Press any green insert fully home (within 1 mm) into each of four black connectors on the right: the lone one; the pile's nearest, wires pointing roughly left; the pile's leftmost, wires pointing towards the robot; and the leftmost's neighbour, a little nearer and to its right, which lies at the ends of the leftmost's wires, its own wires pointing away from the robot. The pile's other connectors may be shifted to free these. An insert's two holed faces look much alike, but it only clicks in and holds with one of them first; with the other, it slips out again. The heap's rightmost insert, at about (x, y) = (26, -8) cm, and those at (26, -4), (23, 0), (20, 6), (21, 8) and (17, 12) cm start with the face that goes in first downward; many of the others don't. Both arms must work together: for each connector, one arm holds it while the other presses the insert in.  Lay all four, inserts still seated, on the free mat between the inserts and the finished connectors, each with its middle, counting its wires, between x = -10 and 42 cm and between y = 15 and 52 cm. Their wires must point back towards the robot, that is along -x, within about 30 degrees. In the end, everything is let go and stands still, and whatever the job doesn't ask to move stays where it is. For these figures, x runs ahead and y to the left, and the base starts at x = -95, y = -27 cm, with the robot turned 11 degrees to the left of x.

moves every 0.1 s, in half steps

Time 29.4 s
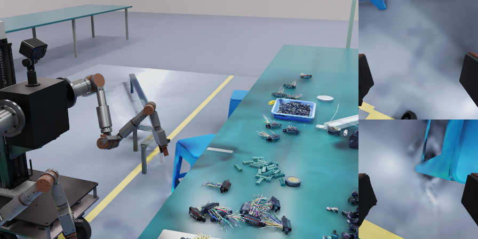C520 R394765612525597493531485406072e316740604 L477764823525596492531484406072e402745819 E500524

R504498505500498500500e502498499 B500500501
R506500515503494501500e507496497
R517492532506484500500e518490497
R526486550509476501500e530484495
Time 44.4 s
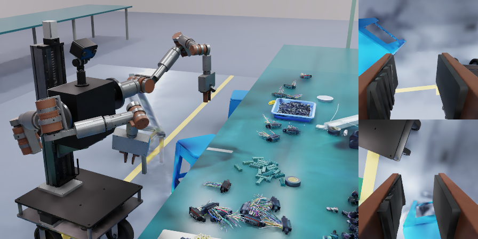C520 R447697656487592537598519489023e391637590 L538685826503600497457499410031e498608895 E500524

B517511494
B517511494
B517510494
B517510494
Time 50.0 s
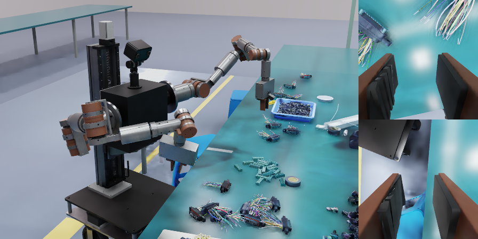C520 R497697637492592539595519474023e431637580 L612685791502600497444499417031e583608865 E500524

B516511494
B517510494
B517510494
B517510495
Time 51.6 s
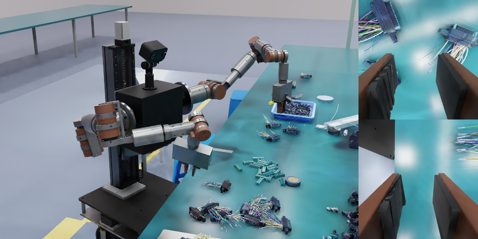C520 R510697630494592539593519470023e442637577 L632685779502600497440499420031e606608854 E500524

B517510494
B517510494
B517510494
B516510494
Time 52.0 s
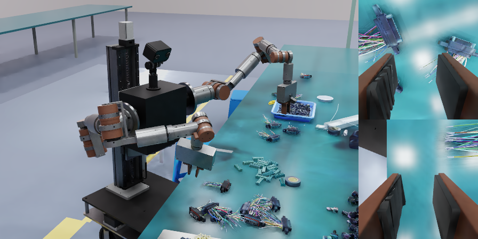C520 R513697628495592539593519469023e445637576 L637685776502600497439499421031e612608851 E500524

B516511494
B516511495
B516511494
B517510494
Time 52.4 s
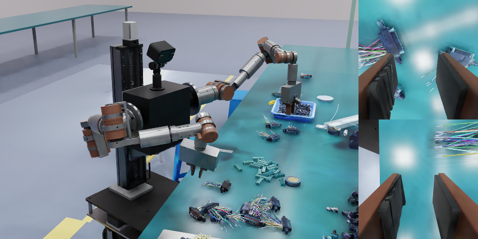C520 R517697627495592539593519468023e448637575 L642685773502600497438499421031e618608849 E500524

B517510494
B517510494
B517510494
B516511494
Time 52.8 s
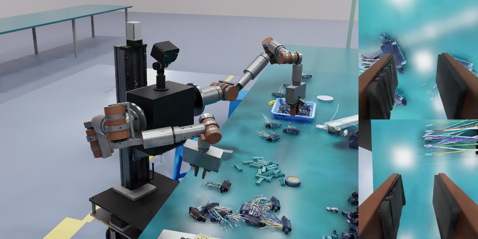C520 R520697625495592539592519467023e451637573 L647685770502600497437499422031e623608846 E500524

B516511494
B516511494
B516510494
B516510494
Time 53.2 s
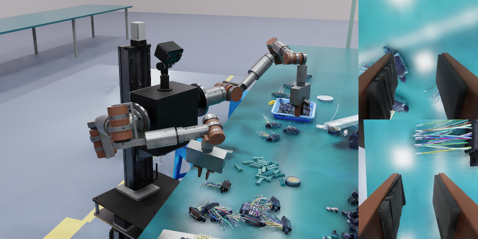C520 R523697623496592539592519466023e453637572 L652685767502600497437499423031e629608843 E500524

B516510494
B516510494
B517510494
B517510494
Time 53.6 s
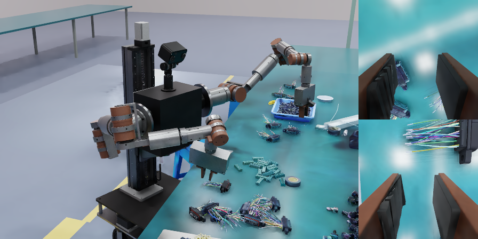C520 R526697621496592539592519465023e456637571 L657685763502600497436499423031e635608840 E500524

B517511494
B516511495
B516511495
B516510494
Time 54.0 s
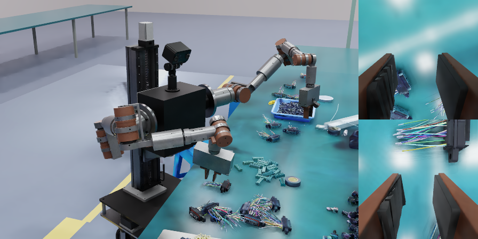C520 R529697619497592539591519464023e458637570 L661685760502600497435499424031e640608837 E500524

B516510494
B512508496
B508506497
B504504498
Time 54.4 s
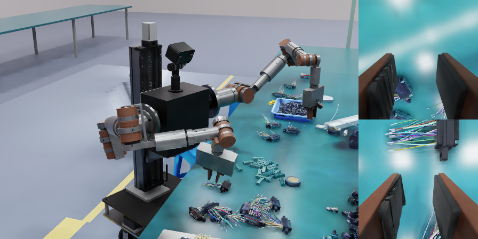C520 R532697617497592539591519463023e461637569 L665685757502600496434499425031e645608834 E500524

hold
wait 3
B502506500
B504509500
B507512500
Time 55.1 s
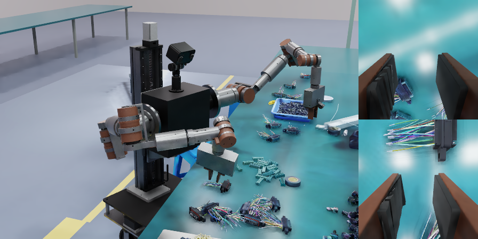C520 R533697617497592539591519463023e462637569 L666685757502600496434499425031e646608834 E500524

B508514500
B509515500
B509515500
B506511500
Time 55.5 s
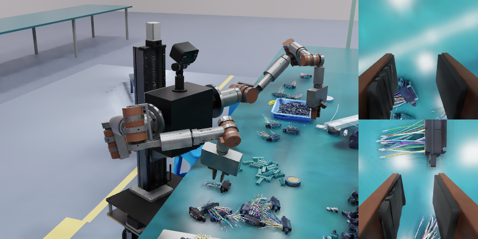C520 R537697618497592539591519463023e465637570 L670685758502600496434499425031e649608835 E500524

B504508500
hold
hold
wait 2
L501498499500500497500e499496496
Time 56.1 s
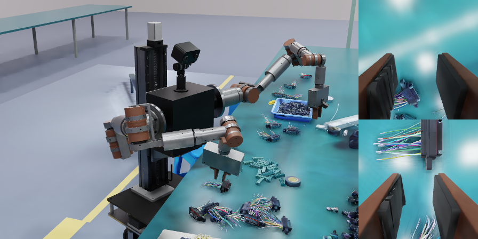C520 R539697618497592539591519463023e467637570 L672684758502600496434499425031e651607834 E500524

L506488489501498493500e493486484
L513472476504496487500e488472467
L516460459504496482500e481462449
L512454438504500479500e477456430
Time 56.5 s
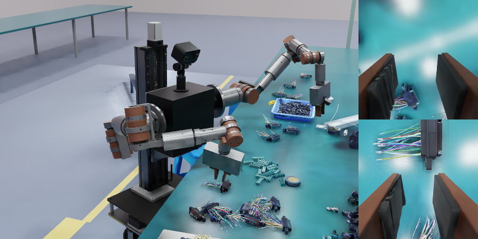C520 R539697618497592539591519463023e467637570 L674679754511599499436506423031e648603829 E500524

L501452418506502475500e474454411
L484456395506506475500e473456392
L460466371505514476500e469464374
L434482352504518479500e468476358
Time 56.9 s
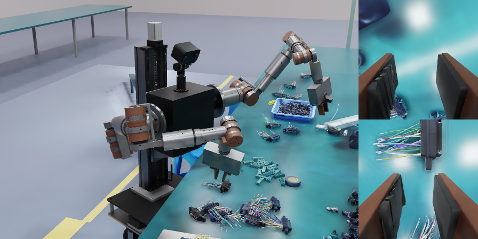C520 R539697618497592540591519463023e467637570 L669669728530595500434521428031e642594804 E500524

L400506340504524484500e468492347
L366532334504530493500e464508340
L335554343504532501500e462526338
L308574361506532509500e461544343
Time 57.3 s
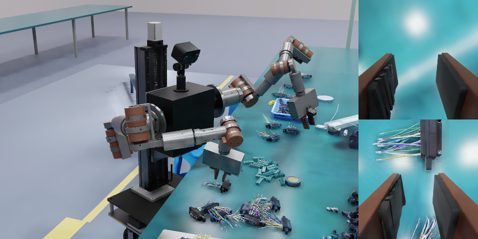C520 R539697618497592540591519463023e467637570 L640676694533594496422524443031e634596772 E500524

L288588386505534514500e459558352
L277592415507532521500e459568367
L281586445508530526500e457572382
L292576471510526527500e460574399
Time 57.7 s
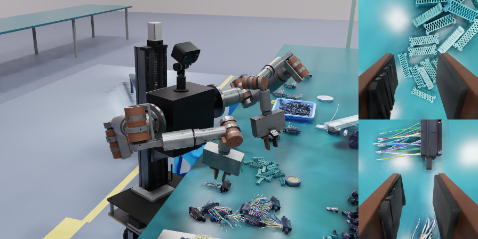C520 R539697618497592540591519463023e467637570 L595693678516598494408513462031e626609745 E500524

L315562491510520527500e461570418
L346546503510516524500e467560437
L388530509507512518500e475544457
L435518508504506510500e485526476
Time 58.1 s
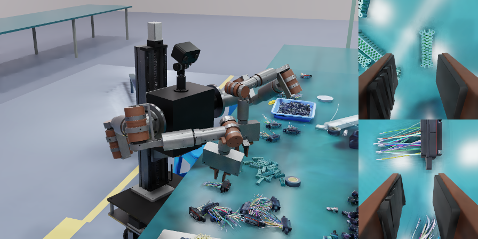C520 R539697618497592540591519463023e467637570 L566701678501600499404501473031e620620733 E500524

L476508504e493510490
L494502500
hold
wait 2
L500524494e503510494
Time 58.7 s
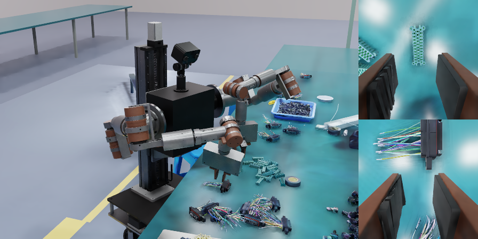C520 R539697618497592540591519463023e467637570 L564702678500600500404500473031e619621732 E500524

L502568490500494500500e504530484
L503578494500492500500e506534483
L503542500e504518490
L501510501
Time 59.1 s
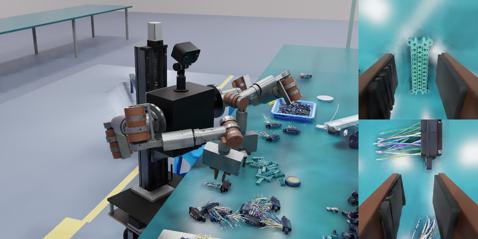C520 R539697618497592540591519463023e467637570 L565713677500600500405500469031e620626729 E500524

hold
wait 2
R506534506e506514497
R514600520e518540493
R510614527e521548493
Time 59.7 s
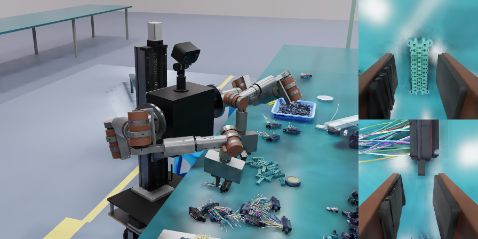C520 R540709621498592540591518462023e468641569 L565713677500600500405500469031e620626729 E500524

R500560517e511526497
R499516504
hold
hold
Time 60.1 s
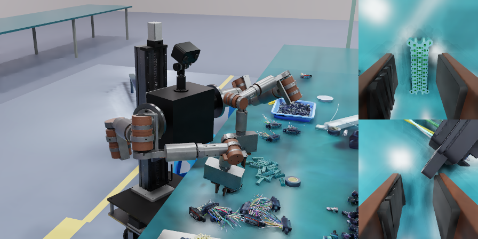C520 R540714622497592540591519463023e470644569 L565713677500600500405500469031e620626729 E500524

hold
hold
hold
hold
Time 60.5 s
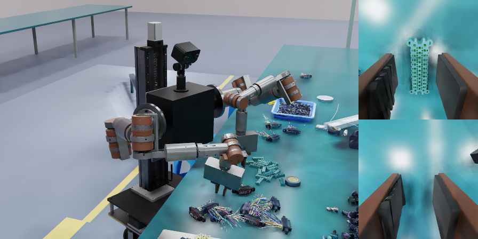C520 R540714622497592540591519463023e470644569 L565713677500600500405500469031e620626729 E500524

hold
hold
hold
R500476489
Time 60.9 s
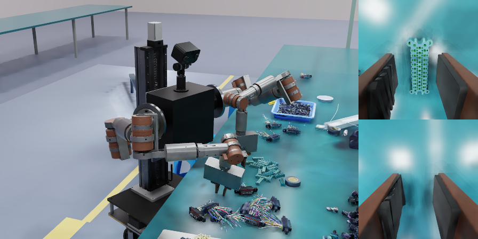C520 R540713622497592540591519463023e469644569 L565713677500600500405500469031e620626729 E500524

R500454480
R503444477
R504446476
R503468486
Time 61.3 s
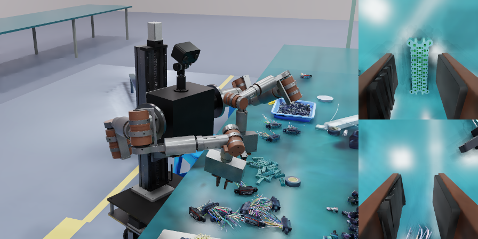C520 R541703617497592540591519463023e469640570 L565713677500600500405500469031e620626729 E500524

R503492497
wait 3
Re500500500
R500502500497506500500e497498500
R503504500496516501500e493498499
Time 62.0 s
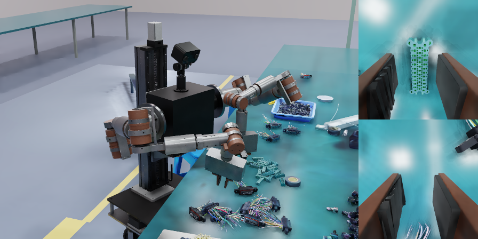C520 R541703617498592539589519459023e468639570 L565713677500600500405500469031e620626729 E500524

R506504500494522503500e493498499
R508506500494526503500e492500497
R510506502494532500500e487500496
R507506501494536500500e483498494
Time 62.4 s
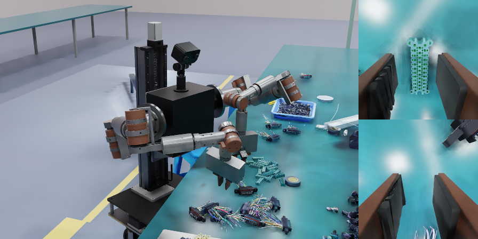C520 R543704617504593535580519442023e467639569 L565713677500600500405500469031e620626729 E500524

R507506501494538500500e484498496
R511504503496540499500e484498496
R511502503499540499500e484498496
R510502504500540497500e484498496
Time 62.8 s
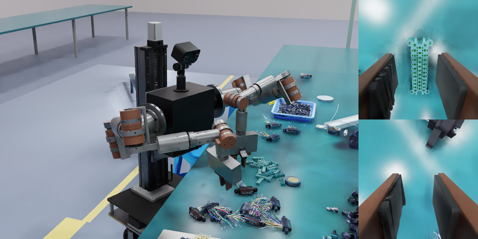C520 R545705618514594530558517421023e463639568 L565713677500600500405500469031e620626729 E500524

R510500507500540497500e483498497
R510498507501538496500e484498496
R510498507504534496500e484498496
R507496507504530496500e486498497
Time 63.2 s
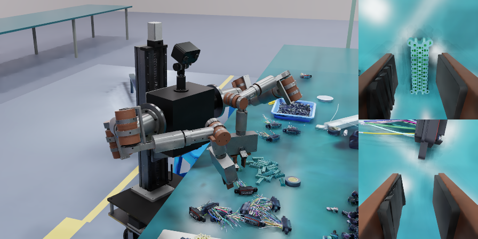C520 R548705620526593526531517406023e460639567 L565713677500600500405500469031e620626729 E500524

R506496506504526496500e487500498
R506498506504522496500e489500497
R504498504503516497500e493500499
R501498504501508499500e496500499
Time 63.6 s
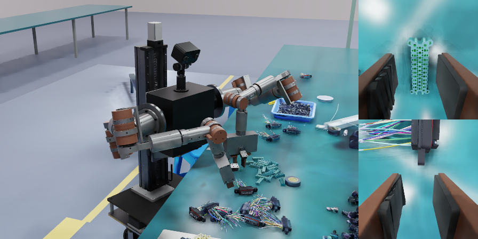C520 R548704621531592524517519403023e458638567 L565713677500600500405500469031e620626729 E500524

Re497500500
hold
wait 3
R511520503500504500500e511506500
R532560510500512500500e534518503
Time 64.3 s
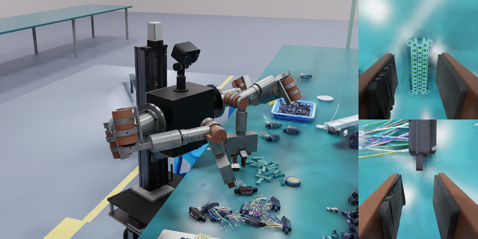C520 R551706621534591522514519403023e458639567 L565713677500600500405500469031e620626729 E500524

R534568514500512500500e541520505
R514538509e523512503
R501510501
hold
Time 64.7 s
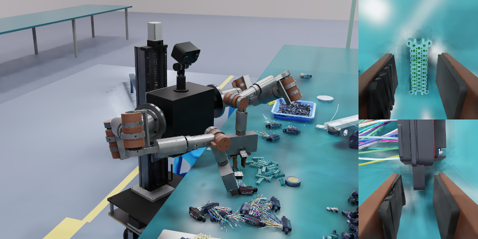C520 R554714623534592521510519402023e463641568 L565713677500600500405500469031e620626729 E500524

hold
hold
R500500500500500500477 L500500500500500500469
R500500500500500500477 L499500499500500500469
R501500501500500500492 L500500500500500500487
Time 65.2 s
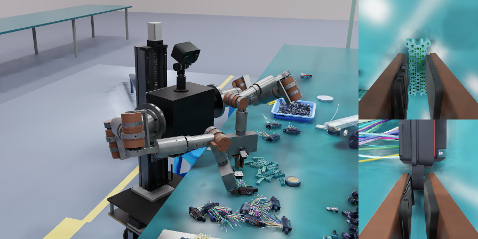C520 R554714623534592522510519402009e463641568 L565713677500600500405500469013e620626729 E500524

R500500500500500500492 L500500500500500500487
R500500500500500500492 L500500500500500500487
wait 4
R501466501 L500476500
R503434503 L500450500
R513426518 L499440499
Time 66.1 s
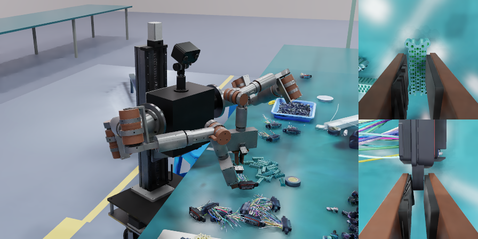C520 R554706623534592521510519402009e463638569 L565707677500600500405500469013e619624730 E500524

R518432533 L499442499
R511460523486462491492 L499466499
R504488507472424483492 L499490499
R500498503470418481492
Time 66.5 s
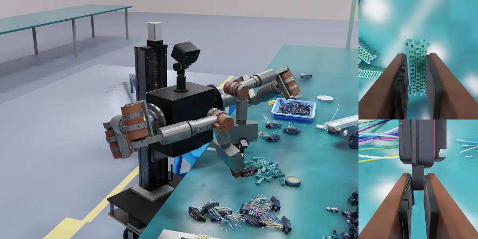C520 R556698627534592521546503411009e466635571 L564701677500600499405500469013e619621731 E500524

R501500501472418480492
R501500501483454489492
R500502500497492497492
hold
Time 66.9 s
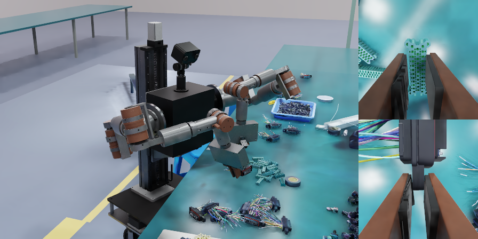C520 R556698627534592521568491428009e467637570 L564701677500600499405500469013e619621731 E500524

hold
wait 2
L501498501501502504490e507502501
L510492504504504510490e523504509
L518482507507508518490e539506514
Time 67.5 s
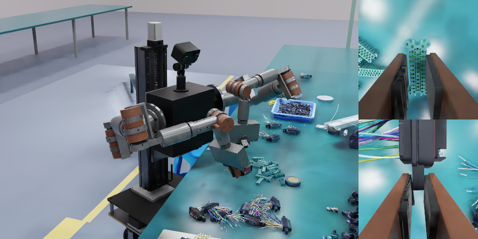C520 R556698627534592521568491428009e466637570 L565700677495600502404495473013e622621733 E500524

L525474509508510531490e558510524
L530464510507512538490e569512533
L535454507504514544490e575516539
L537448506498514549490e577522544
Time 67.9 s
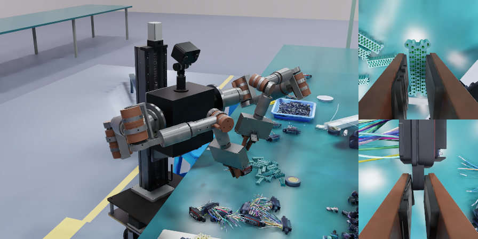C520 R556698627534592521568491428009e466637570 L571691680466594508407468483013e635624739 E500524

L541442505493514549490e579524549
L544440502487512549490e572524550
L544442499483510545490e563524550
L541448499483506537490e551522543
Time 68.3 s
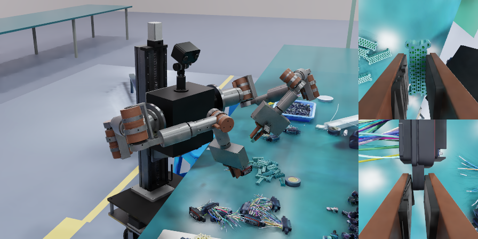C520 R556698627534592521568491428009e466637570 L580679680437578504422437497013e649629749 E500524

L533460499487504527490e537518531
L521476499491502517490e521510519
L508492500497500506490e508504509
hold
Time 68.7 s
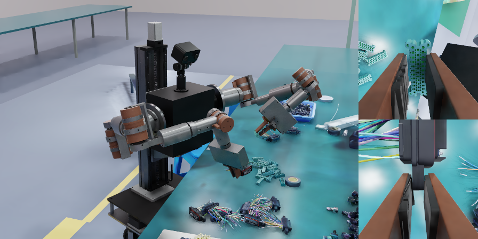C520 R556698627534592521568491428009e466637570 L584674680429571500429429502013e654631754 E500524

hold
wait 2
R514498511496492493492e508500503
R546490544483468472492e527500510
R579476591472440449492e544500519
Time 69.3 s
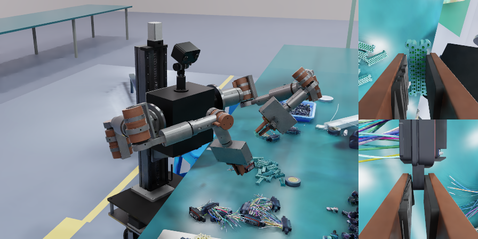C520 R561697630541589520574480436009e468637571 L584674680429571500429429502013e654631753 E500524

R588458632465422433492e555502524
R573446653467420429492e556504526
R544446647472430438492e549504524
R518462601480456460492e532502516
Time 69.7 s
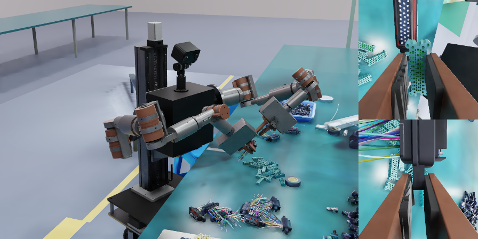C520 R576685662568566533571430494008e479638576 L584674680429571500429429502013e654631753 E500524

R504486541493482484492e514502509
R500498508
hold
hold
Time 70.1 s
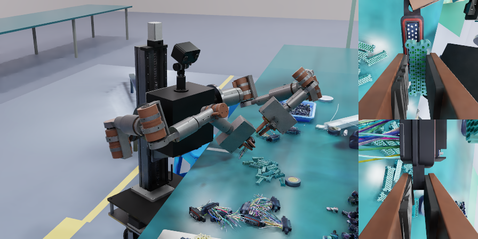C520 R576684666569563536568427500008e481638577 L584674680429571500429429502013e654631753 E500524

hold
L497508491e497504494
L492522477e490510482
L492526474e490512479
L496514487e496506490
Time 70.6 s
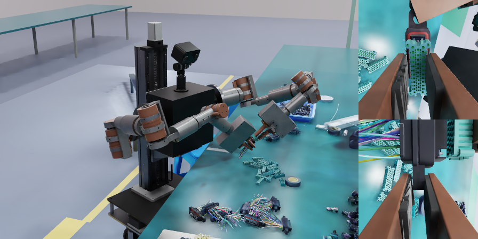C520 R576684666569563536568427500008e481638577 L583678677430571501429430501013e652632750 E500524

L499504499
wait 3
L500498500e501498504
L501494501500498500490e503498506
L501494501e504498507
Le501498504
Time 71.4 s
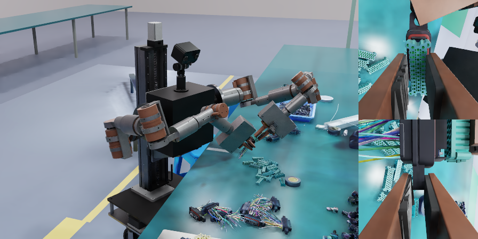C520 R576684666569563536568427500009e481638577 L582678676430571500429429501013e652632750 E500524

hold
hold
hold
hold
Le501500501
Le501502501
L499500499e500502500
Le500500500
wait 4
L501500499499500501490e501502501
Le501500501
L501500499497502500490e500500500
Le500500500
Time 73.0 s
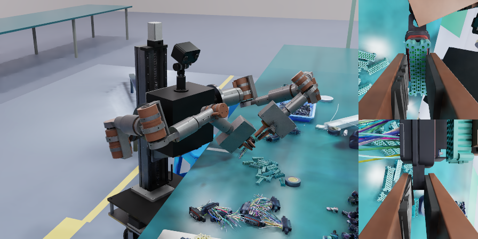C520 R576684666569563536568427500009e481638577 L582678676429571500429429502013e652632750 E500524

hold
hold
hold
hold
Le500500500
Le499500499
L500502500e499502499
Le499502499
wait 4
L491510503e501504499
L480530508e506510500
